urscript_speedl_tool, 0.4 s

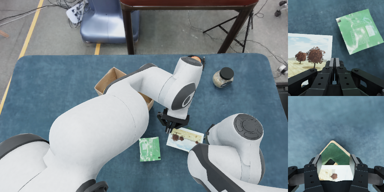R 250 763 106, 0 100 0, -30 0 -95, 46. L 102 761 171, -13 89 -45, -97 -1 26, 1. Camera 866, 0 92 39, 100 0 0

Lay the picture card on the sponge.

speedl(in_tool([0.080, -0.026, 0.041, -0.01, 0.01, 0.21]), a=5) # right
rq_move(115) # right
speedl(in_tool([-0.069, -0.088, 0.012, -0.10, 0.00, 0.19]), a=5) # left
rq_move(255) # left
